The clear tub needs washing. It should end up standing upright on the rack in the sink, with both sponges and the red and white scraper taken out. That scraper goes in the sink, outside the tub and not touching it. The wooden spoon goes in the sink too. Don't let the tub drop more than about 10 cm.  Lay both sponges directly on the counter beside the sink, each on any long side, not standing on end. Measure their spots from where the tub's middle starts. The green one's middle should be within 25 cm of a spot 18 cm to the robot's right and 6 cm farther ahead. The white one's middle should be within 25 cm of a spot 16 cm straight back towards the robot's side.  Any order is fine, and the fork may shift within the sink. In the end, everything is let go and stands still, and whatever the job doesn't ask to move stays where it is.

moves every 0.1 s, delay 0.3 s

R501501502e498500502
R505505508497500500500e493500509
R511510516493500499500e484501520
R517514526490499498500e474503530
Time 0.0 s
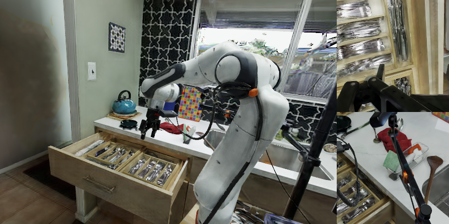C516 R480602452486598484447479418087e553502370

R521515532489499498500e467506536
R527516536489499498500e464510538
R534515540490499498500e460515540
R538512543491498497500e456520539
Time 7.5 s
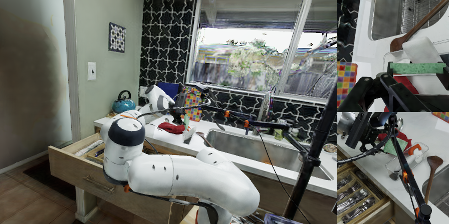C516 R538587511572556540475575439065e471569370

R514501552514518514490
R522503551513517516490
R525507551513516517490
R528511549512515518490
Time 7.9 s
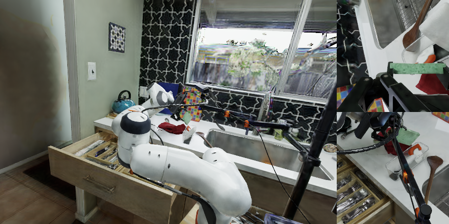C516 R542587531573561531448579468065e476569394

R530511548512515519490
R533515547512514519490
R534517547512513520490
R532519544512513520490
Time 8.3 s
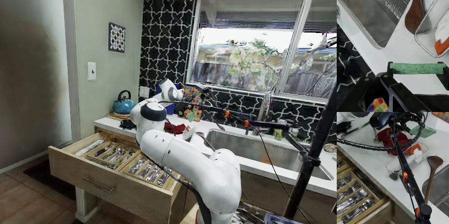C516 R554593551562573528424565497065e491565416

R530519542512513521490
R525519538511513521490
R522519535511512520490
R514513526510510518490
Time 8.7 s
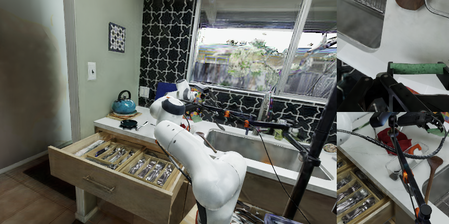C516 R569602568544584530411538523065e510564432

R507509518509509516490
R501503508506507512490
R499500504504505509490
R497508498503503504490
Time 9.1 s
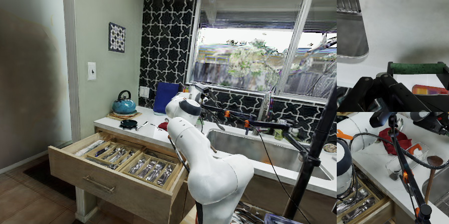C516 R576610579526589537410509542065e525564439

R497517493
R494524490
R493526489
R497523492
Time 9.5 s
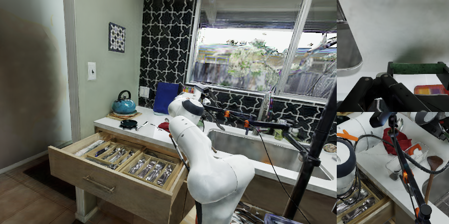C516 R575615578521590539411500546065e525564439

R498519494
R499508497
hold
hold
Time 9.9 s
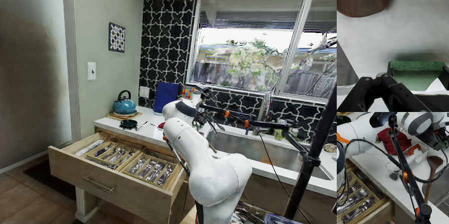C516 R573625575521590539411501546065e518566437

hold
hold
hold
hold
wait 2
